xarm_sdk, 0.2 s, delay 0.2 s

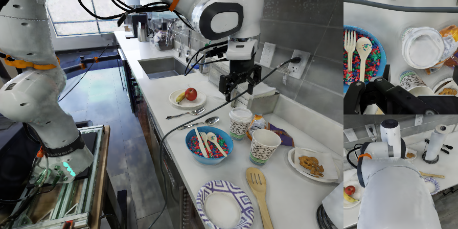R 646 -63 203, 15 1 -99, 99 9 15, 88. Camera 292 -538 506, 17 81 -56, 97 -22 -3
arm.set_servo_cartesian([645.5, -62.6, 203.4, 171.4, 0.2, 95.0])
arm.set_gripper_position(848)

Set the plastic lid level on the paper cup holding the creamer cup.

finish()
